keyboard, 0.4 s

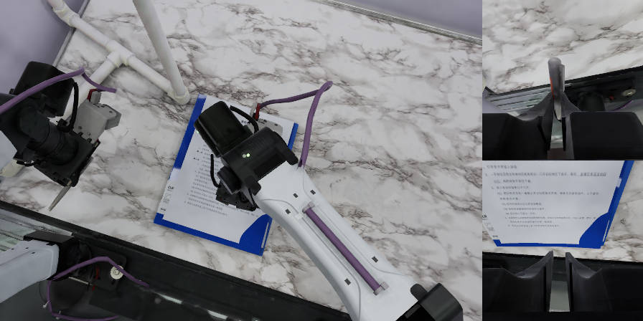R -10 643 83, -7 99 8, 95 9 -29, 18. L -325 648 127, 0 100 -1, 83 -1 -55, 10. Camera 748, 0 97 24, 100 0 0

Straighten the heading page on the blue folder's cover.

R> d46 r8 s13 q1 l1 x1 L> d28 r4 s4 e7 j1 x10
